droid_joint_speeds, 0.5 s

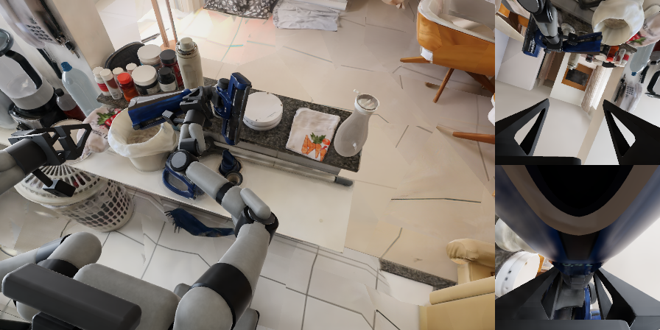R joints -53 1 -68 -81 -60 58 -17, 621 129 333, 99 17 -1, -4 28 96, 48. L joints 35 69 126 -138 20 -48 -79, 275 259 511, 93 0 -37, -14 93 -34, 89. Camera 29 -226 999, 50 17 -85, 33 -94 0

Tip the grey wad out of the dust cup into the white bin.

[-0.31, -0.13, -0.21, 0.17, -0.09, 0.01, -0.30, 0.96, 0.00, 0.00, 0.00, 0.00, 0.00, 0.00, 0.00, 0.00]
